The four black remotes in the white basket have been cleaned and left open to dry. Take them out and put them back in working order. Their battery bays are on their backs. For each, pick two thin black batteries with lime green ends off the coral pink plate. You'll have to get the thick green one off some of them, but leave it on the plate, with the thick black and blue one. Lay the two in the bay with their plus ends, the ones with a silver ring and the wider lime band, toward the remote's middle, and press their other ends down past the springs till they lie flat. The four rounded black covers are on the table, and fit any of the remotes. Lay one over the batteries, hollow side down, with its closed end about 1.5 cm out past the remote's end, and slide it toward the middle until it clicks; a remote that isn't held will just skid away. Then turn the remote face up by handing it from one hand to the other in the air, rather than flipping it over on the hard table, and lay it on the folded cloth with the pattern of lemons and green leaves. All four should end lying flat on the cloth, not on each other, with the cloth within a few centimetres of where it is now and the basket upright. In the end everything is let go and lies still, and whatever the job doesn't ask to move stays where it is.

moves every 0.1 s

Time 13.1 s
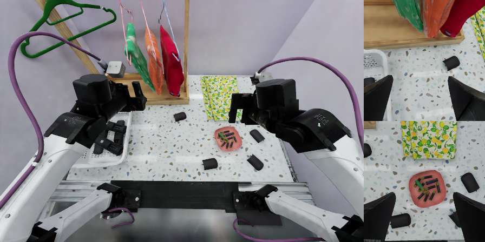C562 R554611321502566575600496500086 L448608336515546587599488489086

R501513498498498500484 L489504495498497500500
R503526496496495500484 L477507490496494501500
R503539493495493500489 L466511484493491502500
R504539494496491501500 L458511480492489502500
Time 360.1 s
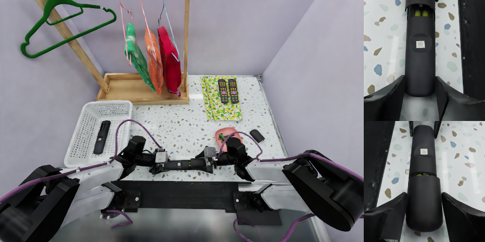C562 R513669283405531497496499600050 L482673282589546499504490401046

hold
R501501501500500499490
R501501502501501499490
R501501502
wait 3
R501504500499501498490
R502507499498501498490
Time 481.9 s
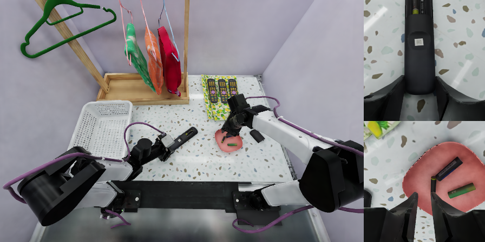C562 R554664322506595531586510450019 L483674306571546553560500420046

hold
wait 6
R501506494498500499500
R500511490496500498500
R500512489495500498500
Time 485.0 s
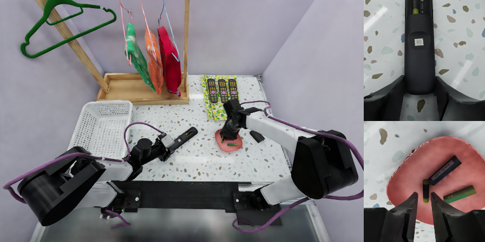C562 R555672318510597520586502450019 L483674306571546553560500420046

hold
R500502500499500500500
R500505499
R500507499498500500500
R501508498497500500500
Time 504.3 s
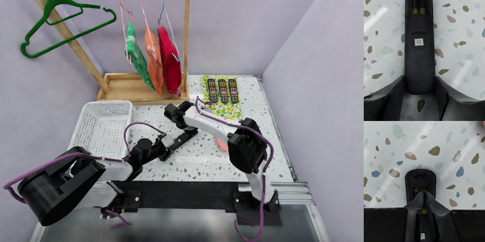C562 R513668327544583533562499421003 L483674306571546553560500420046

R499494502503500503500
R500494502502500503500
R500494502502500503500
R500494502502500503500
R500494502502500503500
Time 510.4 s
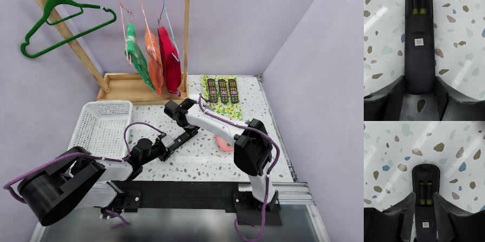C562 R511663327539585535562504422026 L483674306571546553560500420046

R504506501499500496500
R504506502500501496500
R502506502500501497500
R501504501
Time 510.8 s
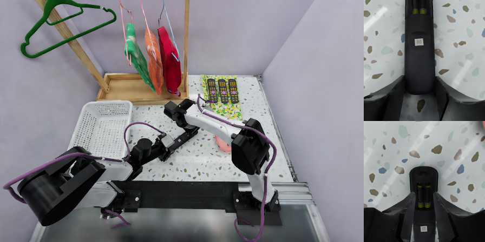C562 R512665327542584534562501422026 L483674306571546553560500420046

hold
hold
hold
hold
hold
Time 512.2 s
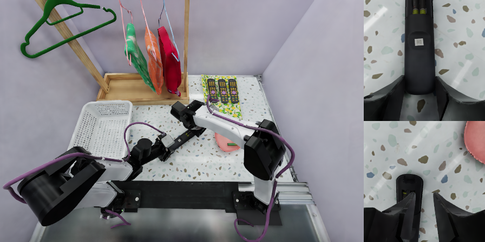C562 R521662325541584536569498428026 L483674306571546553560500420046

R536491506500478503540
R533497505499475503540
R528501502498476502531
R528499503498475503506
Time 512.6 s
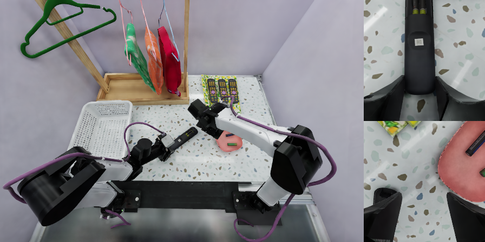C562 R535660325535584541580495440068 L483674306571546553560500420046

R528499504498473504500
R526501502498475504500
R529501502498474504500
R528501504499472504500
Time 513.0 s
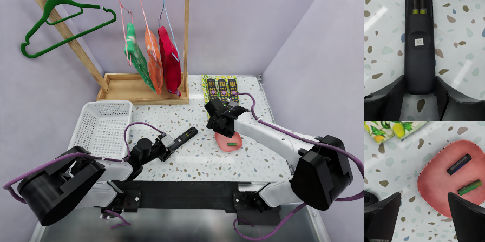C562 R547660324527586544589494455070 L483674306571546553560500420046

R524503502499474504500
R527502502499473504500
R527501503500471504500
R524502502500472504500
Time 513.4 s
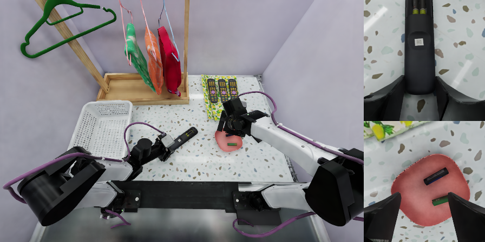C562 R560661323519588544596493472070 L483674306571546553560500420046

R527502503500471504500
R526502504500469504500
R524503503501472504500
R526503502501471504500
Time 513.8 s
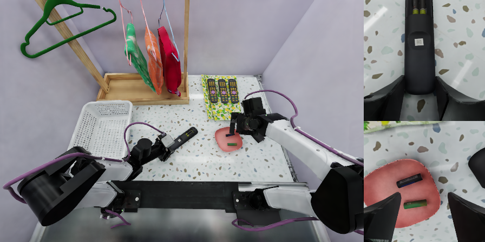C562 R572661323510590543599493489070 L483674306571546553560500420046

R526502502502469505500
R523502503502471505500
R526503503503470504500
R525504502502468504500
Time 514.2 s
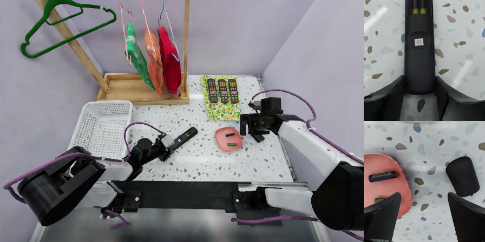C562 R584662322502591542600495508070 L483674306571546553560500420046

R521504502502470504500
R522506501502472504500
R516505504502472505500
R514502508503474505500
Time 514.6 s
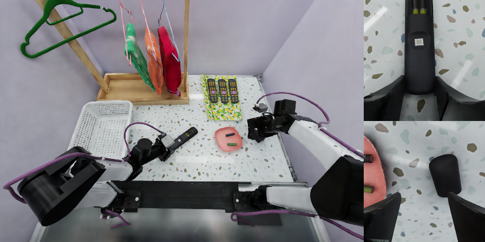C562 R594664320493592538596497526070 L483674306571546553560500420046

R513500510504477505500
R506499510505480505500
R502500508505483505500
R501501508505485505500
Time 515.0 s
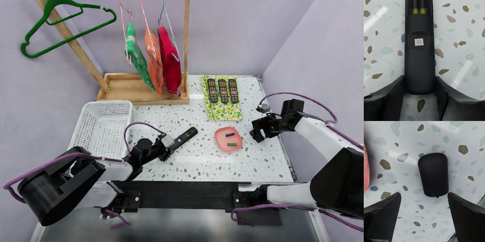C562 R599665320488593536592498538070 L483674306571546553560500420046

R501502509505487505500
R501502510505488505500
R501502510505488505500
R501501510505489505500
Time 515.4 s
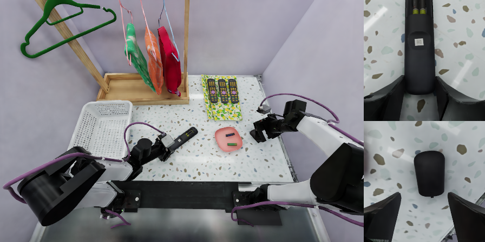C562 R601666319485593534590498544070 L483674306571546553560500420046

R500501509505490505500
R497500509506491505500
R494499509506493505500
R493498510506494505500
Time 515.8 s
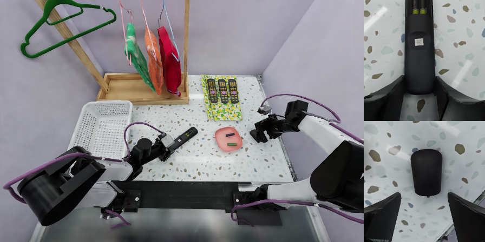C562 R603667319484593533588498547070 L483674306571546553560500420046

R493498510506495505500
R493498510506495505500
R493498509505495505500
R495499508504497504500
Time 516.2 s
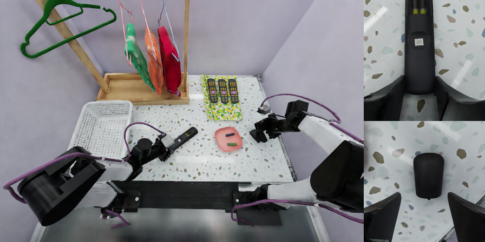C562 R602667320480592534587500550070 L483674306571546553560500420046

R497499507503498502500
R499498505
R500498504
R501498502
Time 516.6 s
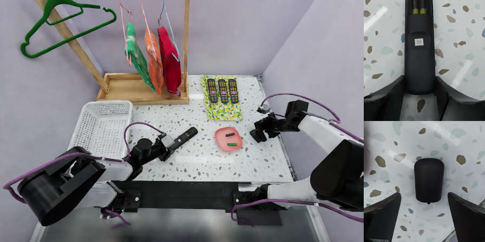C562 R601667322478591536586500551070 L483674306571546553560500420046

hold
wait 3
R501503499
R502506500
R503509501500501500500
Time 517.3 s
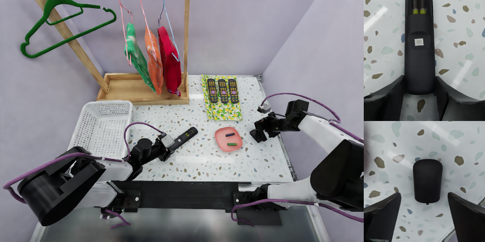C562 R601667322478590537586499551070 L483674306571546553560500420046

R504511502
R503514500
R502516498
R500517497
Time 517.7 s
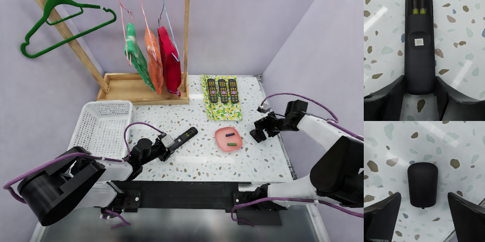C562 R603668324479590538586498551070 L483674306571546553560500420046

R499519494
R498518492497501501500
R497518490497501501500
R497518491497501501500
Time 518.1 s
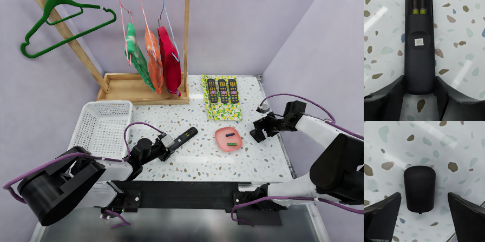C562 R603671325480590539586497551070 L483674306571546553560500420046

R497519491497501501500
R497519491496501501500
R497516490496501501500
R497513490496501501500
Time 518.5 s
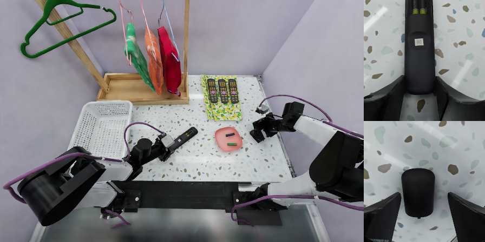C562 R603673326480590540586497551070 L483674306571546553560500420046

R497512489496501501500
R496511488496501501500
R496511488496501501500
R496511488496501501500
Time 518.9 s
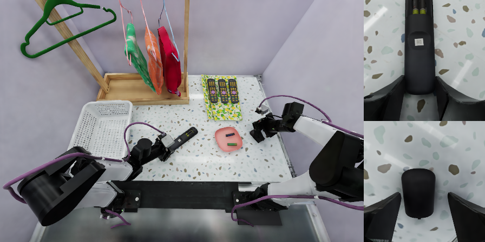C562 R603674325480590539586498551070 L483674306571546553560500420046

R497510489496501501500
R499506494
R500503497
hold
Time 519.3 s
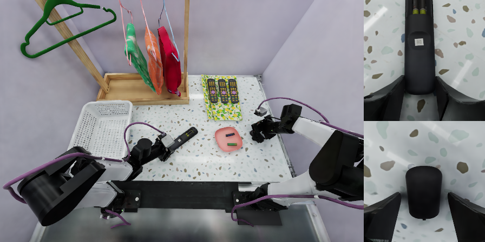C562 R602676323479590537586500551070 L483674306571546553560500420046

hold
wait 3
R500500500500501500460
R500500500500500500460
R500500500500500500460
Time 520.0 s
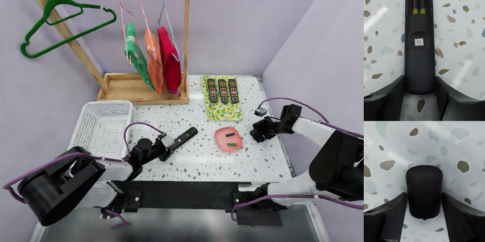C562 R602676323479591537587500550050 L483674306571546553560500420046

R500499500500500500460
R500499500500500500460
R500499500500500500460
R497487500500503500490
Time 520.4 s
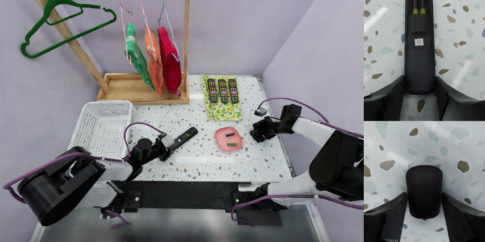C562 R602676323479591537587500550050 L483674306571546553560500420046

R494474501500506500490
R481467501500512501490
R471462504502517500490
R465464508503517500490
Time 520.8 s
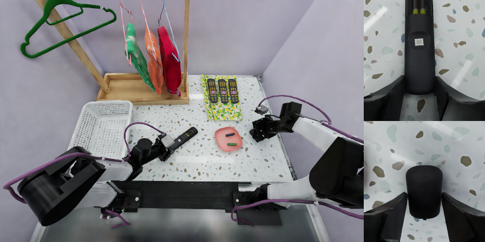C562 R598669323483591538591500541050 L483674306571546553560500420046

R460472507502519501490
R459481502500522502490
R461486500499522502490
R460487501500523501490
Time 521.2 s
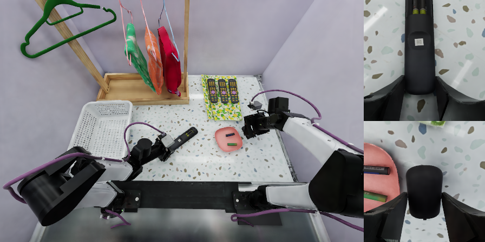C562 R584665324488591539597502526050 L483674306571546553560500420046

R460486503502525500490
R463487504502524500490
R461487505503524500490
R462487507504526500490
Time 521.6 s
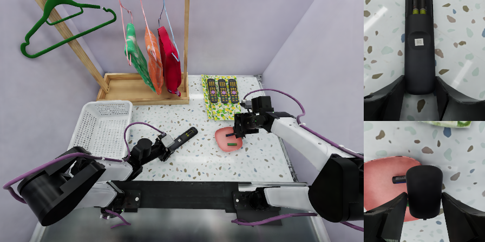C562 R571664323495592539600502508050 L483674306571546553560500420046

R464486508504524500490
R461484510505525500490
R461484513504526500490
R462486513504524500490
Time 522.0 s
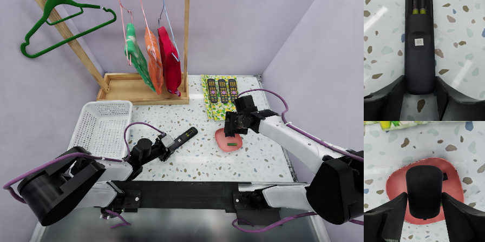C562 R558662324502591541599503488050 L483674306571546553560500420046

R461488511503525500490
R462489508503525500490
R463489508503524500490
R461490508503524500490
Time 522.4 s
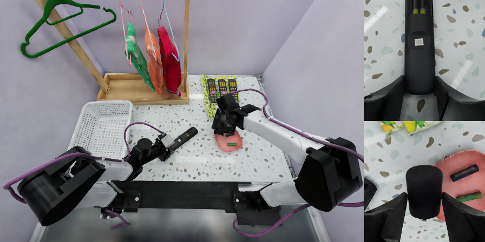C562 R545661326509592539595504469050 L483674306571546553560500420046

R461491507503525499490
R464491507503524499490
R462493505503524498490
R463494504502524498490
